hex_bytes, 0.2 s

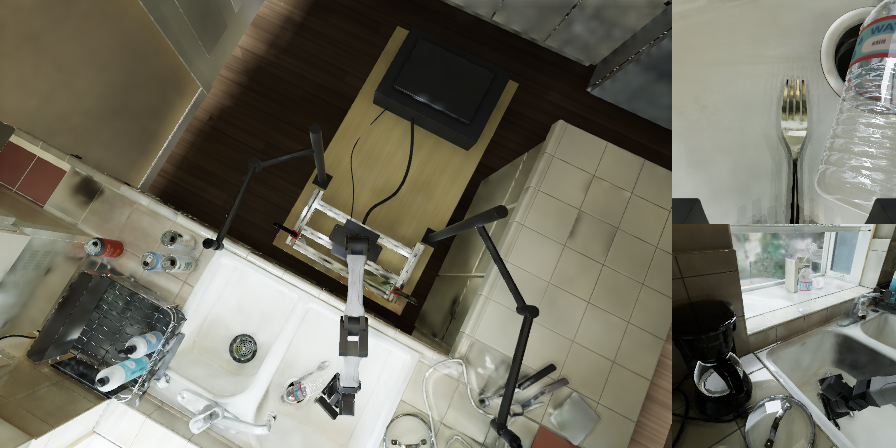R 6 1469 -454, -37 85 -38, -70 1 71, 36. Camera 1233, 0 99 15, 100 0 0

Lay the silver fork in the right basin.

80080080080F80B80B9F5
